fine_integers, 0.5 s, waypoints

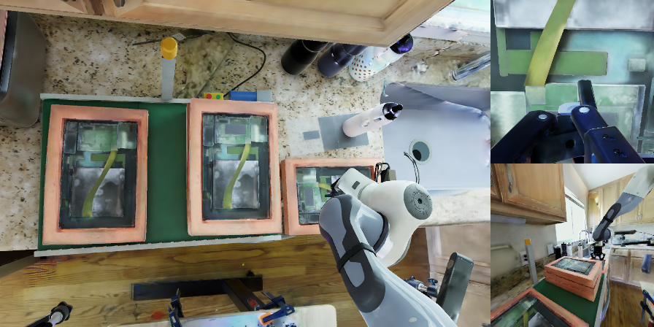R 448 -268 71, 1 -1 -100, -100 0 -1, 40. Camera 452 199 934, 13 -25 -96, -4 -97 24
44759,-26826,7149,22241,-22178,161,3957

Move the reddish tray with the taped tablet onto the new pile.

38656,-30592,7913,22280,-22203,-111,5375
